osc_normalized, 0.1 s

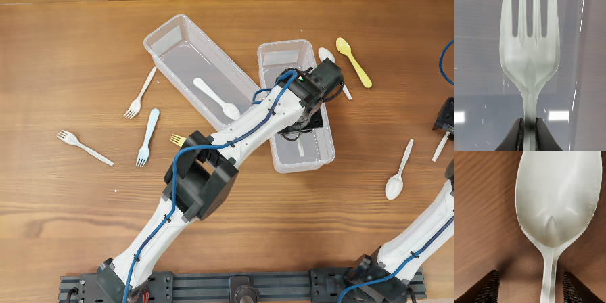R 349 -510 13, 0 2 -100, -57 -82 -2, 43. L 361 -144 40, 12 -15 -98, 9 -98 16, 8. Camera 21 29 903, 31 0 -95, -2 -100 0

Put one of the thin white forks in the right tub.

[-0.002, -0.002, 0.000, 0.000, 0.000, 0.000, 0.16, 0.000, 0.000, 0.000, 0.000, 0.000, 0.000, 1.00]
